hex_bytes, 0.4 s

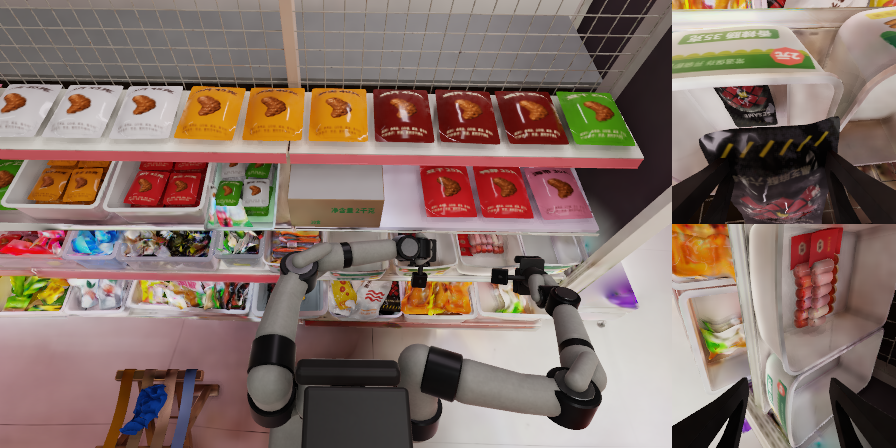R 543 1072 525, 1 79 62, 2 -62 79, 59. L 240 1101 607, -9 88 46, -100 -9 -1, 63. Camera 1486, 0 84 54, 100 -1 0

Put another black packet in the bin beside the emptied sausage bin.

800800800800800800541816624B087E18C17A45FB
